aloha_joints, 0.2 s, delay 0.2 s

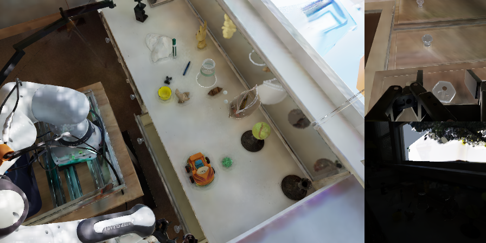R joints 55 -62 -143 -124 -17 169 -82, 183 -480 -182, 50 7 -86, 1 100 9, 60. Camera 236 -462 877, 17 37 -91, 91 -42 0
[0.958, -1.076, -2.488, -2.171, -0.295, 2.945, -1.436, 0.68]

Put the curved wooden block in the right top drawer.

[0.943, -1.076, -2.474, -2.178, -0.299, 2.938, -1.441, 0.68]
